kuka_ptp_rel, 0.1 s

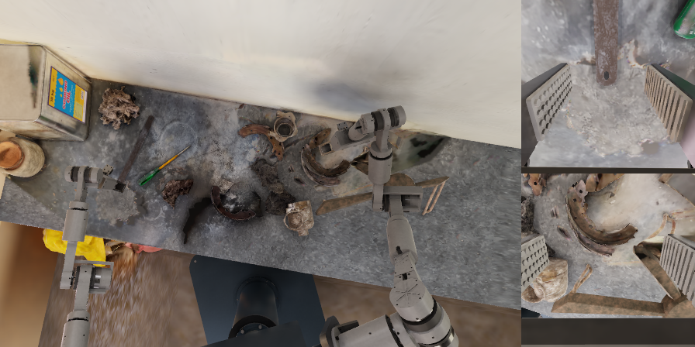R joints -61 80 119 -106 19 140 -3, 454 -411 287, 0 -1 -100, 3 -100 1, 81. L joints 33 92 -80 -33 -25 84 21, 571 381 63, 0 0 -100, -65 -76 0, 57. Camera 318 -123 1488, 10 -2 -99, -26 -97 -1

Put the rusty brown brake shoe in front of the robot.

L: PTP_REL {A1 0.35, A2 -0.19, A3 -0.05, A4 -1.34, A5 0.03, A6 0.61, A7 -0.35}
L: GRIP(65.4)
